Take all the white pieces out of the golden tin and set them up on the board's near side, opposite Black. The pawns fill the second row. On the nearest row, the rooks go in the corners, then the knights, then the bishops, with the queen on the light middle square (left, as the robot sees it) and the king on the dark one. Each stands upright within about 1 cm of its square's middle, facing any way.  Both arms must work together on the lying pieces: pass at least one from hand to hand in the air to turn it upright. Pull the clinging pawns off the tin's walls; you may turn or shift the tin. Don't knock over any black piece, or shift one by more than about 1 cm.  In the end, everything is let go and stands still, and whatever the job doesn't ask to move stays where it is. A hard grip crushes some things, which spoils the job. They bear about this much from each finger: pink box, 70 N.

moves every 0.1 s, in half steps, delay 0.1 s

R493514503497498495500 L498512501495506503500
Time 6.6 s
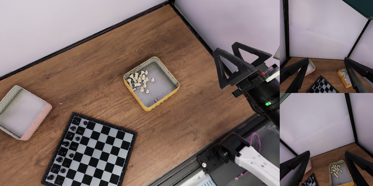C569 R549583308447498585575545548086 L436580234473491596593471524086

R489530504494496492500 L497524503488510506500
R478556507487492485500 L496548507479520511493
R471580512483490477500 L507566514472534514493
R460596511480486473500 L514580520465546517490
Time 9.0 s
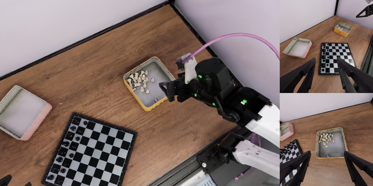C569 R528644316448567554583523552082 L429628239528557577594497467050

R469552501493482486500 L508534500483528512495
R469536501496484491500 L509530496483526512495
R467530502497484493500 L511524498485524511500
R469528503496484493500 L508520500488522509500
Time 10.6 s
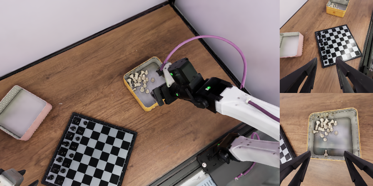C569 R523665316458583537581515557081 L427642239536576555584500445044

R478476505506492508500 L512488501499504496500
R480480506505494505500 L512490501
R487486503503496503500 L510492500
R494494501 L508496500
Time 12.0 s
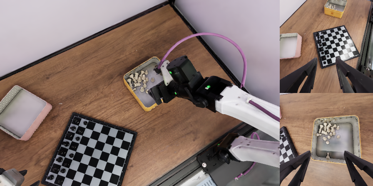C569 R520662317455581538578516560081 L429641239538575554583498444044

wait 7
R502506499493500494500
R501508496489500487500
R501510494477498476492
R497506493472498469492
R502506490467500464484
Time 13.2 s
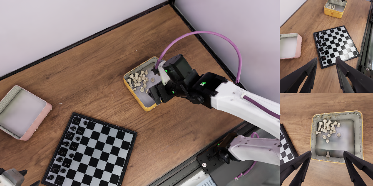C569 R519664317460586532579515560077 L429641239538575554583498444044

R510514482463498458488
R520518474460500454472
R523516472458500453478
R526514469458500451474
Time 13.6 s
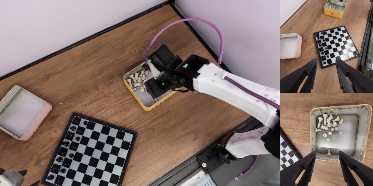C569 R516665317474595517580511559049 L429641239538575554583498444044

R528512468458500451486
R531512466456500451490
R532512467457500449500
R534514467464502459500
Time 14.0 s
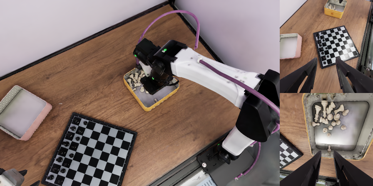C569 R515668316493600500581506559029 L429641239538575554583498444044

R534514469473502467500
R536510469481502475500
R526504477486502482500
R518506484489502485500
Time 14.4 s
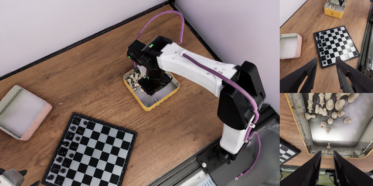C569 R517672314506599488581502558028 L429641239538575554583498444044

R515508487489502485500
R515506489491502488500
R515500489493502488500
R517494490494502490500
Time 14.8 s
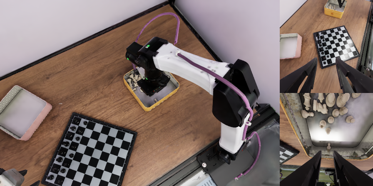C569 R517674314509599485581501559028 L429641239538575554583498444044

R515492489494502490500
R515492489496502493500
R514492491496502493500
R514492491496502493500
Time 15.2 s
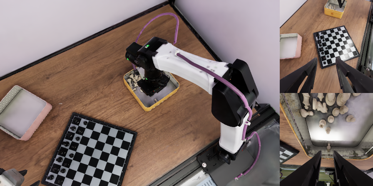C569 R518674313510598485581501559028 L429641239538575554583498444044

R512494493497502495500
R507496496
R504498499
hold
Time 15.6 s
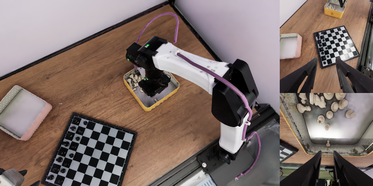C569 R519674312513598483581500558028 L429641239538575554583498444044

hold
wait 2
R503516505500500500492
R504532507500500500492
R507546506500500500493
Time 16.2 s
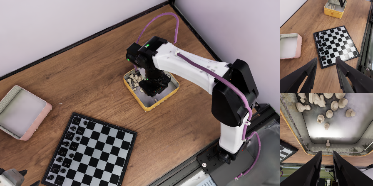C569 R519674312513598483581500558023 L429641239538575554583498444044

R505558503
R503552503
R501544506
R498538508
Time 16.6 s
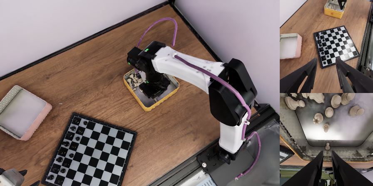C569 R520679311514597482581499558019 L429641239538575554583498444044

R501536506
R501536504
R503534503
R503534503
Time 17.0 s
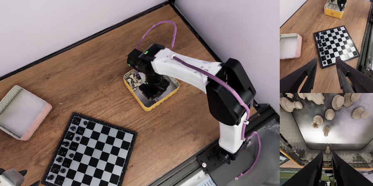C569 R520682312513598483581499558019 L429641239538575554583498444044

R502532500
R502534499
R500528500
R500524500
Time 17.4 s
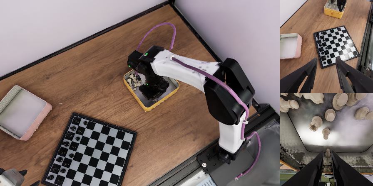C569 R520684312513598483581499558019 L429641239538575554583498444044

R502520500
R502518500
R504516499
R504516499
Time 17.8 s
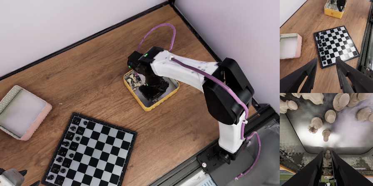C569 R520685312513598483581500558019 L429641239538575554583498444044

R502514499
R500510500
R500504502
hold
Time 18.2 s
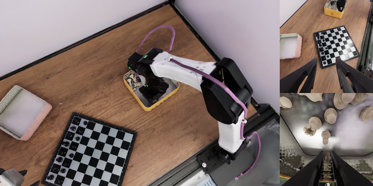C569 R520687312513598483581499558019 L429641239538575554583498444044

hold
hold
R500498498500498500486
R500498498500498500486
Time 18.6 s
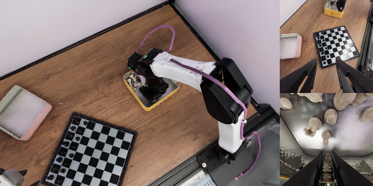C569 R520687312513598483581499558016 L429641239538575554583498444044

R500498500500498500492
R500498500
hold
hold
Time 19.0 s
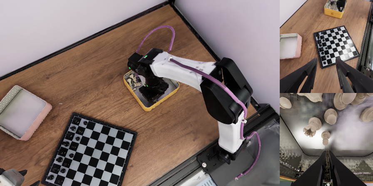C569 R520687312513598483581499558007 L429641239538575554583498444044

R494488507
R491480514
R488452516
R488430516
R492404498499496504500
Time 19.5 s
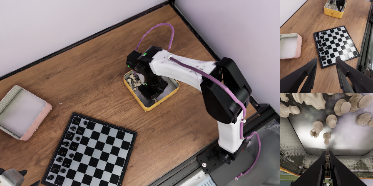C569 R518684313512598484581500559007 L429641239538575554583498444044

R494388482499494506500
R486404454498482518500
R472414434501474531500
R458436416503466542500
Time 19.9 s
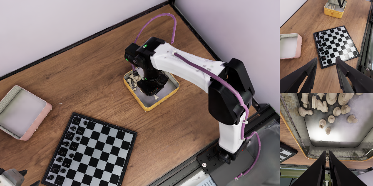C569 R517674312511598484579501562007 L429641239538575554583498444044

R448460408500462545500
R436476415501462549500
R430482422502462554500
R427480425501462556500
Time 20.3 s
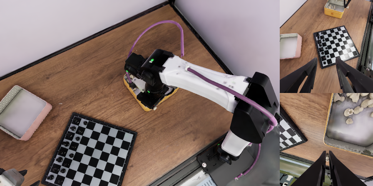C569 R513669298498599484565513575007 L429641239538575554583498444044

R423472425503462558500
R419468426502462560500
R420470422502460560500
R422470420502460560500
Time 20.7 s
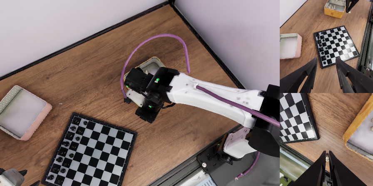C569 R507669286482597482547524585007 L429641239538575554583498444044

R422468420502460560500
R420464420500460562500
R418462419500460564500
R418460419500460564500
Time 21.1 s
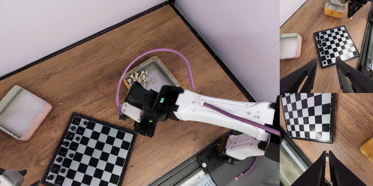C569 R501669274467592478524531592007 L429641239538575554583498444044

R419460415500458564500
R419456415500458564500
R420452413499458566500
R422450414499458566500
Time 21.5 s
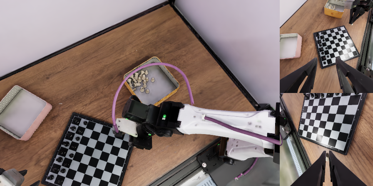C569 R494669262454584470500534594007 L429641239538575554583498444044

R422448412499458566500
R422444410499458567500
R423446408497456567500
R427452407497456565500
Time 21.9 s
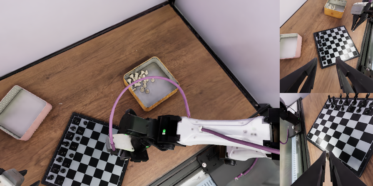C569 R486668250443572461476531592007 L429641239538575554583498444044

R429458407498456563500
R434462406498456561500
R436458405496454561500
R436456405496454563500
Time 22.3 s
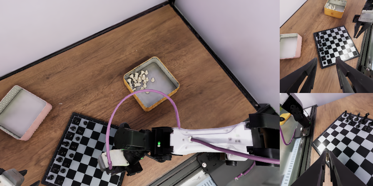C569 R479667238438560450453523585007 L429641239538575554583498444044

R438456403496454563500
R441460408496456563500
R440462412496458563500
R450470435495468554500
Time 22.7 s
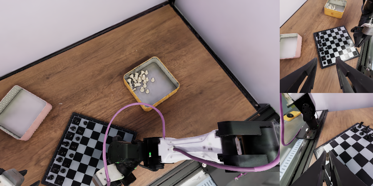C569 R473671226439549438435514575007 L429641239538575554583498444044

R459478456495476546500
R470472470495484538500
R476474478495488532500
R482478481494490525500
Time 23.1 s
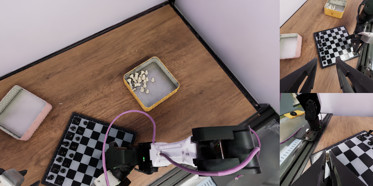C569 R470675221439542433428506569007 L429641239538575554583498444044

R486486482495490521500
R490492481496490518500
R492490482496490516500
R494488482496492516500
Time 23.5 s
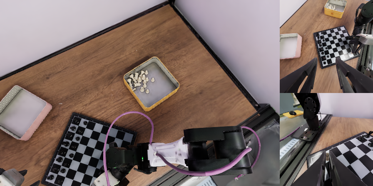C569 R468677221438540432427503569007 L429641239538575554583498444044

R494488482494492515500
R494490482494492515500
R496492483495492513500
R498486483495492513500
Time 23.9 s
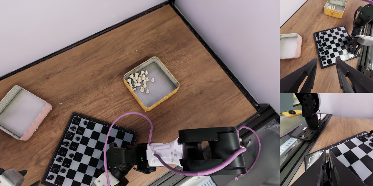C569 R468679221437539432427502569007 L429640239538575554583498444044

R500480484495492513500
R500480484495492511500
R500480484495492511500
R500480484496492509500
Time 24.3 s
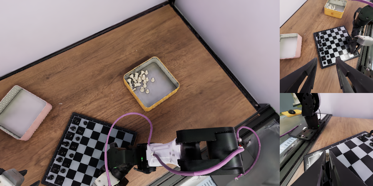C569 R468679221437538432427501568007 L429640239538575554583498444044

R499482485496492509500
R500486490497494505500
R499492494
R499496498
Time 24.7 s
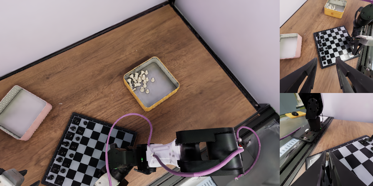C569 R468677219438534429425500566007 L429640239538575554583498444044

hold
hold
hold
hold
R498500501500502500520
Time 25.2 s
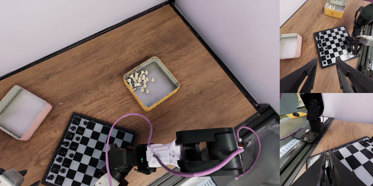C569 R468677219438534429424500565007 L429640239538575554583498444044

R498500501500502500520
R498500501500502500516
hold
hold
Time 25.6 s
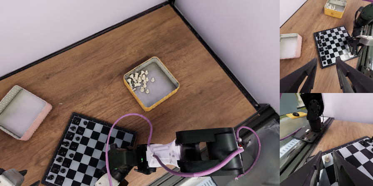C569 R468677219438534429424500565026 L429640239538575554583498444044

hold
R503478507
R507456512
R516436539503504497500
R522414563506508493500
R529428585509510490500
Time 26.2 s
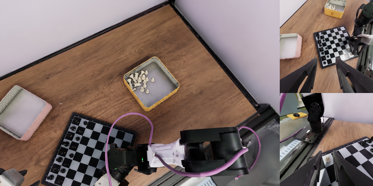C569 R468673220438535429425500566026 L429640239538575554583498444044

R538462599509510486500
R546502593511506480500
R551522588510506476500
R554518585510504476500
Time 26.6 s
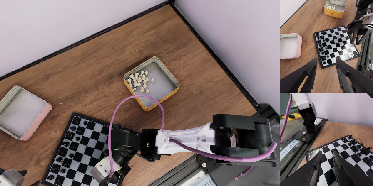C569 R470665235434539436431499572026 L429640239538575554583498444044

R553504582511504480500
R552496584510502484500
R548490583509502486500
R543486580509502488500
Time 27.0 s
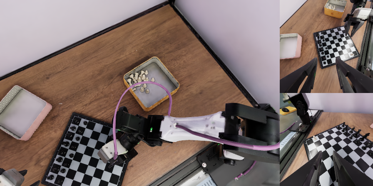C569 R476669249435550443435503576026 L429640239538575554583498444044

R543482580509502488500
R545482580509502488500
R545482578507502487500
R547482581507504487500
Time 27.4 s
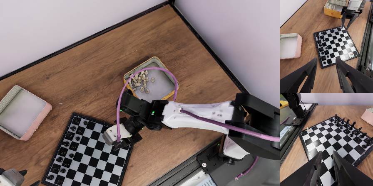C569 R479669263436557449440503580026 L429640239538575554583498444044

R547484579508504485500
R546486576508502485500
R547488579508504483500
R549498581508504481500
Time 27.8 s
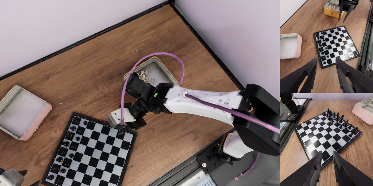C569 R483667276436562455444502583026 L429640239538575554583498444044

R552508578507506479500
R554514578505506477500
R554514578505506477500
R552510578505506477500
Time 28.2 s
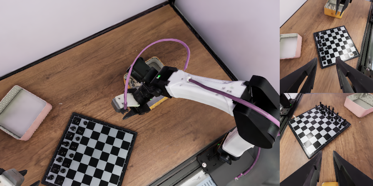C569 R487666290437568461448501586026 L429640239538575554583498444044

R552508578505506477500
R554508576505506477500
R553506574505506479500
R554506576505508479500
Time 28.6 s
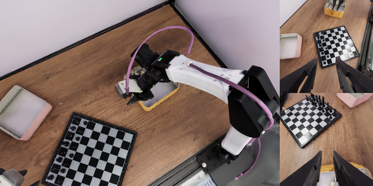C569 R491667304441574469453500588026 L429640239538575554583498444044

R554506576503508478500
R552506576503508478500
R553508574503508478500
R552508566503506478500
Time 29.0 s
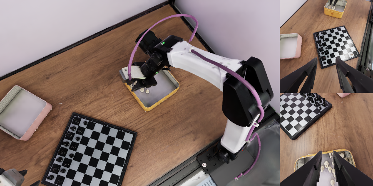C569 R495667319444579476459498591026 L429640239538575554583498444044

R551508555501506480500
R545506543500504482500
R540506524497502485500
R534512514495500486500
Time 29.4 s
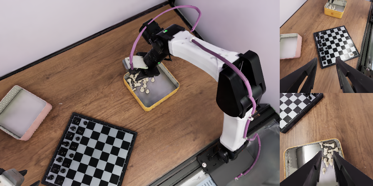C569 R499668329448583482462497593026 L429640239538575554583498444044

R531516509494500488500
R528516511496500491500
R529516509496502491500
R526512510496502491500
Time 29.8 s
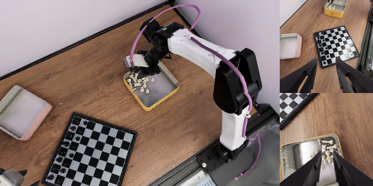C569 R501671332450585482463498593026 L429640239538575554583498444043

R524512510497502493500
R522512511497502493500
R522512509497500493500
R521508507
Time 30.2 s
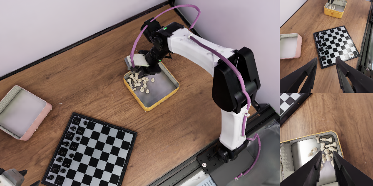C569 R502672333452586483464499593026 L429640239538575554583498444043

R518504504
R518498502
R516496502
R516496502
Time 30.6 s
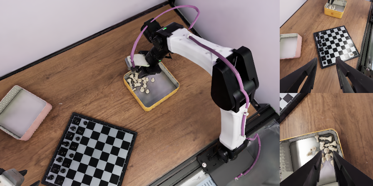C569 R502674334453586483464499593026 L429640239538575554583498444043

R515498499
R513500497
R508502492
R504500493
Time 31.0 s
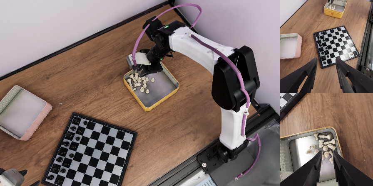C569 R504673335453587483464498593026 L429640239538575554583498444043

R501502496
hold
hold
hold
